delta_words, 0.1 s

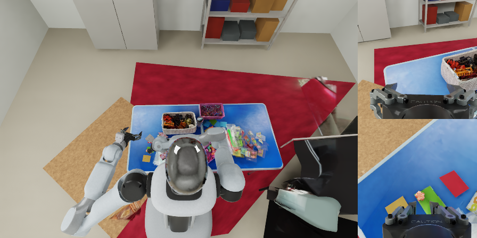R -197 1387 449, -34 93 16, 63 10 77, 28. L -279 1190 535, 24 59 77, 95 1 -30, 101. Camera 1432, 2 89 46, 100 -2 0

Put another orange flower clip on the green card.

R right 35 up 38 near 1 tipaway 1 cw 1 close 1
